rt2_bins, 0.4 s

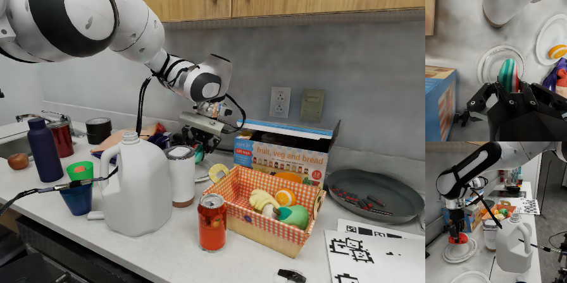R 693 269 70, -12 24 -96, -49 83 27, 44. Camera 178 -348 448, 64 67 -38, 72 -70 -1

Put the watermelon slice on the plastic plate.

0 128 130 118 127 127 128 242
